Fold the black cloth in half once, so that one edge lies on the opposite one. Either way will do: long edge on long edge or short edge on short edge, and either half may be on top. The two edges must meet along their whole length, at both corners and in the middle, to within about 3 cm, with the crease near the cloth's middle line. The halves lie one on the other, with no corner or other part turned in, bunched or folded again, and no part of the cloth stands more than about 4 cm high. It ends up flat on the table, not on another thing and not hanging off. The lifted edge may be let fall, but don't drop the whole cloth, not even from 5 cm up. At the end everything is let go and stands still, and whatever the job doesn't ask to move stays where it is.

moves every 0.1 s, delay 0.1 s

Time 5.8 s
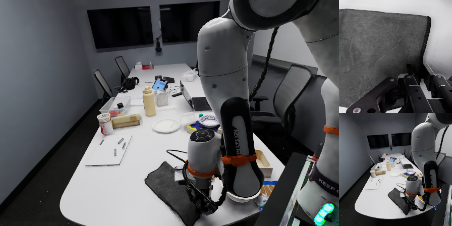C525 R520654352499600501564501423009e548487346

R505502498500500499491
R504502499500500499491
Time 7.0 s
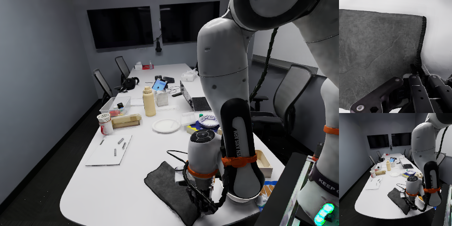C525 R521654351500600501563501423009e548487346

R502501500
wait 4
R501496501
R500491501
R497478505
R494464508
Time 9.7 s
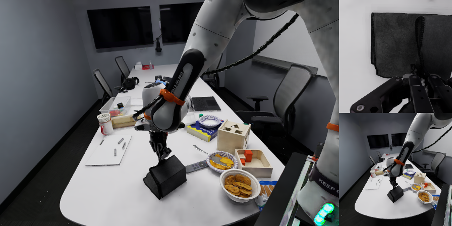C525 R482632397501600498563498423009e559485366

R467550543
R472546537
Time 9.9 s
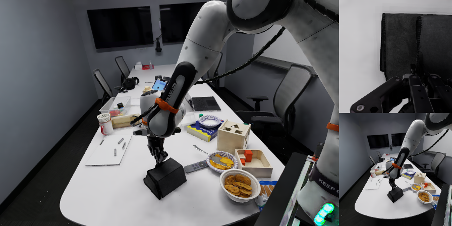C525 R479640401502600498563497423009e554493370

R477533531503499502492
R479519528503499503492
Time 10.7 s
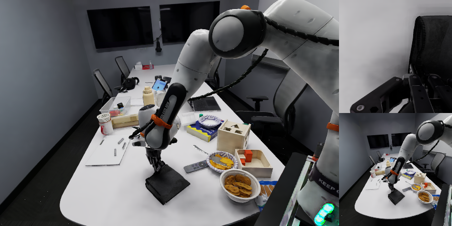C525 R475653405502600497564497423009e548504374

R491489518503500502492
R495492512
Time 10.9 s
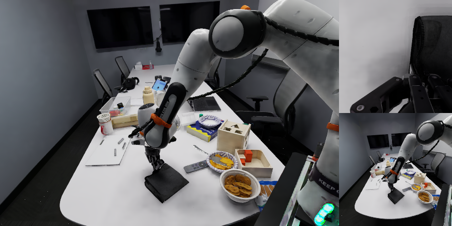C525 R473651408501600499564499423009e549504374

R499495506
R501498501
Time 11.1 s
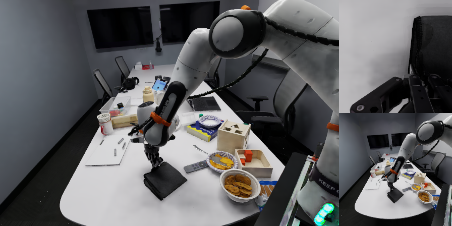C525 R473650410500600500564500423009e549504374

R501499497
R501499496
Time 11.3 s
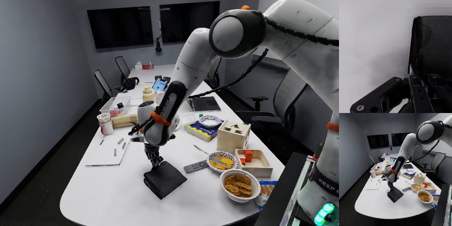C525 R473650410500600501564501423009e549504375

R501499496
R501499496
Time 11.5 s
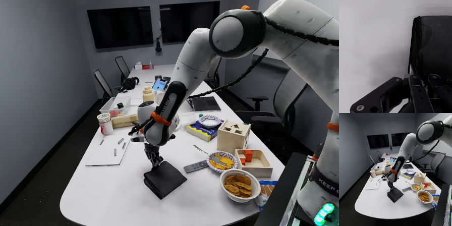C525 R473650410500600501564501423009e549504375

R501499496
R501499497
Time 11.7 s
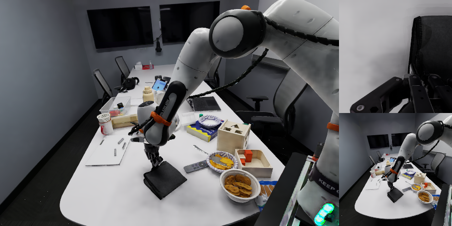C525 R472650410500600500564500423009e549504374

R502499498
R502499499
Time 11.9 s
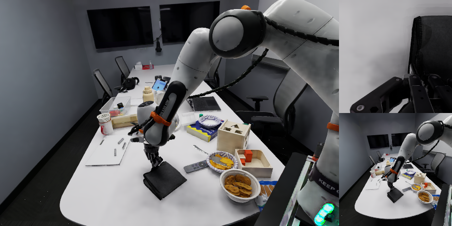C525 R472650409500600500564500423009e549504374

R502499500
R502499500
hold
R501496500500500500532
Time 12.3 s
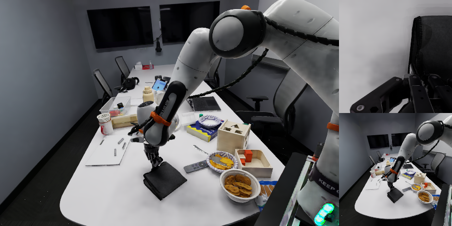C525 R473650409500600500564500423009e549504374

R501494500500500500532
R501485500500500500540
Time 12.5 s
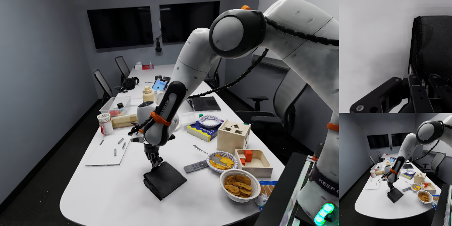C525 R473650409500600500564500423020e549504374

R501477500500500500530
R502461499500500500540
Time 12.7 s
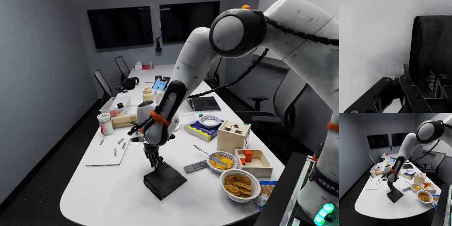C525 R472649409500600500564500423040e550503374

R503448499500500500540
R504441498500500500538
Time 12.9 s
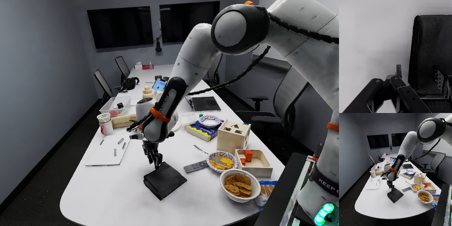C525 R472643410500600500564500423059e551500374

R506439497500500500528
R507451496500500500519
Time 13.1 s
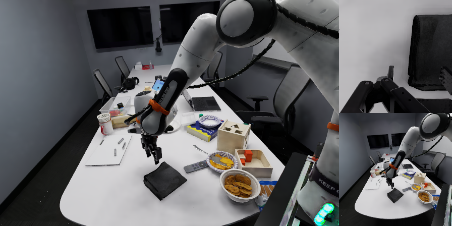C525 R471634410500600501564501423078e554495372

R507463495499500500509
R506479494
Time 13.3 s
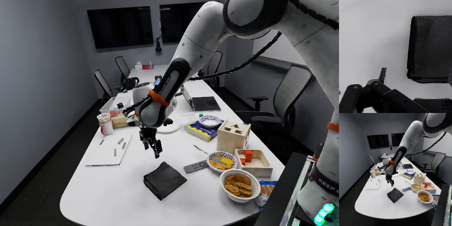C525 R472627411500600502564501423087e556491371

R505491495
R503497495
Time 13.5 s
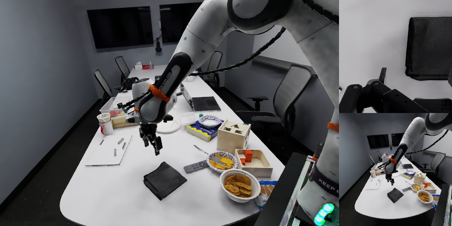C525 R472625410501600502564501423087e557489370

R502499496
R501499496
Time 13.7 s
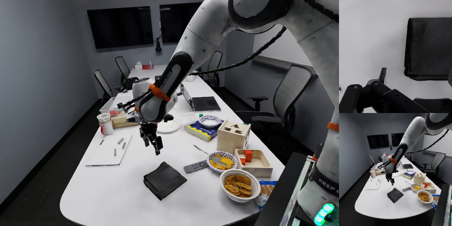C525 R473625410501600501564500423087e558489370

R500498496
R500498497
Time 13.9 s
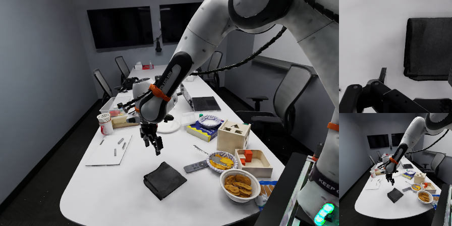C525 R473625410501600501564500423087e558489370

R500498498
R500498499
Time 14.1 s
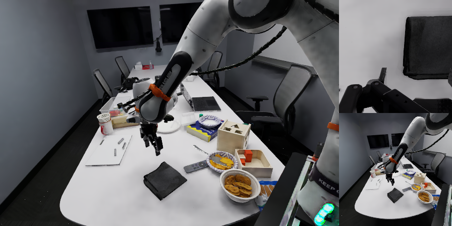C525 R473625409501600500563500422087e558489370

hold
hold
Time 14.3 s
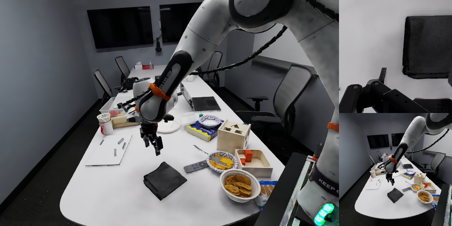C525 R473625409501600500563500423087e558488370

hold
hold
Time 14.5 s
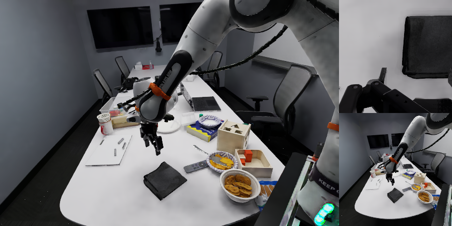C525 R473625409500600500564500423087e558488370

hold
hold
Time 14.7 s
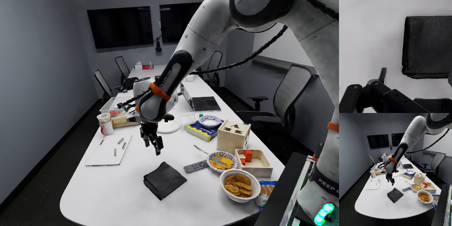C525 R473625409501600500564500423087e558488370

hold
hold
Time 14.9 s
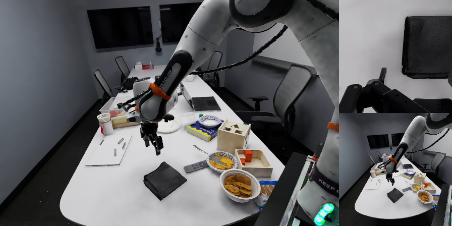C525 R473625409501600500564500423087e558488370

hold
hold
